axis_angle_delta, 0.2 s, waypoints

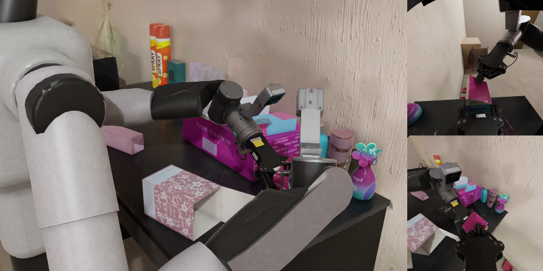R 442 -217 169, 65 64 -41, 70 -71 -1, 0. L 449 -181 100, 0 -87 -50, -100 0 0, 63. Camera -118 -704 559, 51 76 -41, 83 -56 0

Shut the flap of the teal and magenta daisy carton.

right position: 1.6 0.0 -1.9; rotation: -0.34 -0.63 -0.70 0.2
left position: -0.1 0.0 -0.1; rotation: -0.26 0.96 -0.07 0.3; gripper: 5.3
